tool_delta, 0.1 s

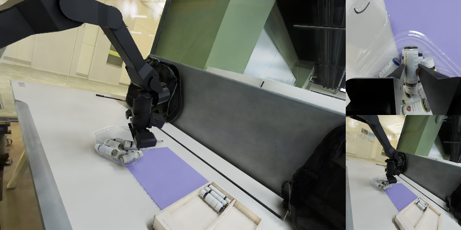R -36 276 558, 13 95 27, 48 17 -86, 18. Camera 329, 8 24 97, 94 -34 0

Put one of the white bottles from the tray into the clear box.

R498501508499500500511
